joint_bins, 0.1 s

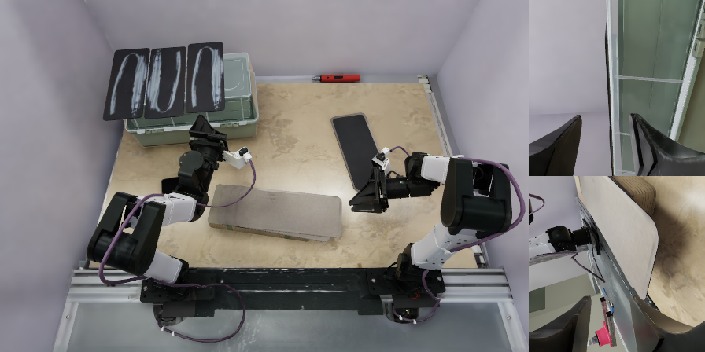R joints -11 94 41 -50 -69 -13, 196 -184 105, 10 93 -34, -7 -34 -94, 39. L joints -19 84 24 61 -7 91, 401 224 214, 98 -21 -1, -1 1 -100, 47. Camera -177 51 966, 48 1 -88, -3 -100 -3

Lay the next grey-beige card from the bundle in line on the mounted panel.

129 132 125 138 128 129 164 130 134 134 128 130 128 130
